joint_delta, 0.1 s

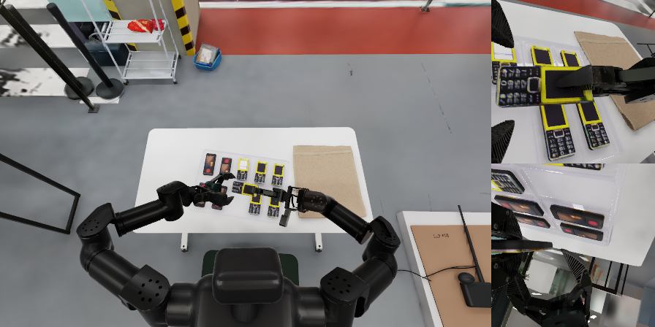R joints -48 -50 75 -92 61 -25 -17, 440 2 137, 26 93 -27, -20 33 92, 13. L joints -70 62 -96 -117 15 15 -17, 453 65 128, 38 -66 -66, -83 8 -56, 87. Camera 66 -10 1243, 42 3 -91, 3 -100 -2

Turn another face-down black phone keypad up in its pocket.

R504491506469653572455487
